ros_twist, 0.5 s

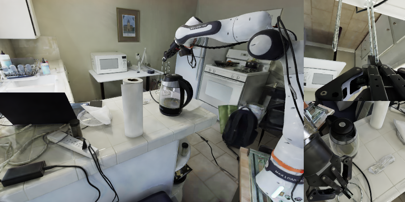R 755 -345 285, 64 -12 -76, 19 98 0, 4. Camera 275 674 468, 45 -79 -42, -86 -50 3

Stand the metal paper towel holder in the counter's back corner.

twist: {linear: {x: 0.000, y: 0.000, z: -0.024}, angular: {x: 0.00, y: -0.01, z: 0.00}}
gripper: {position: 0.000}
